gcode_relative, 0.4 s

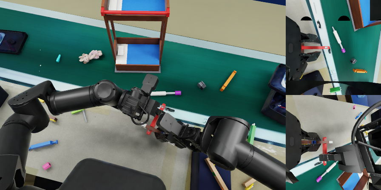R 313 -68 70, 13 48 -87, 96 -26 0, 14. L 395 -46 60, 17 -31 -93, -25 -93 27, 38. Camera 126 -43 881, 38 10 -92, 25 -97 0

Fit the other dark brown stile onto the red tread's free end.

T1 G91 G1 X0.0 Y0.0 Z0.0 A0.0 B0.0 C0.0 S0.0
T2 G91 G1 X-14.8 Y54.1 Z35.3 A-1.8 B-6.0 C-5.6 S38.4
